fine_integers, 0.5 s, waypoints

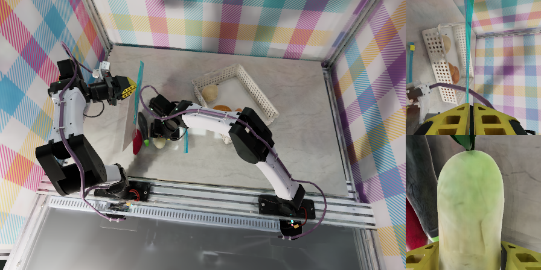R 224 203 36, 2 47 -88, 19 -87 -46, 49. L 294 274 258, 55 -78 -29, 6 -31 95, 3. Camera -185 3 860, 47 3 -88, 10 -100 2
22413,20316,3580,-26458,-2417,-949,4857,29374,27367,25750,18370,4519,5130,287

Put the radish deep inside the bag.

22281,21164,4313,-26119,-2458,-1223,456,29364,27371,25774,18306,4483,5085,0
